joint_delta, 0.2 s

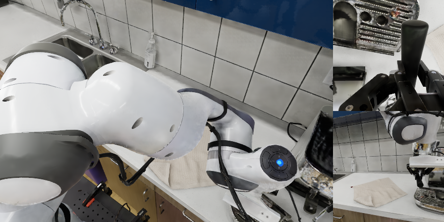R joints -70 11 24 -129 27 151 -74, 438 -400 141, 38 3 -93, -3 100 2, 26. Camera 2 -362 832, 58 39 -72, 56 -83 0

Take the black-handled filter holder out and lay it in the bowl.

R515432523414549539505474
